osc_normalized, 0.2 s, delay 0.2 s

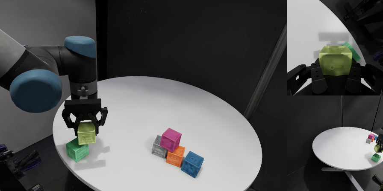R 404 -60 114, 1 0 -100, -77 64 0, 45. Camera 115 -449 515, 75 47 -47, 58 -81 10

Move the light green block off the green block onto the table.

[0.121, -0.141, -0.132, 0.000, 0.000, 0.000, 0.88]
